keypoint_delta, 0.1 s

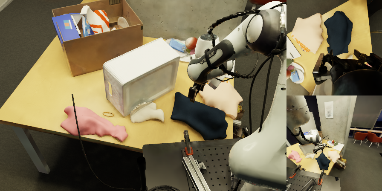R 261 974 886, 1 100 -1, -58 -1 -82, 88. Camera 1153, 0 74 67, 100 0 0

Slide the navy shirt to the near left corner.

R513544494500500503500501503
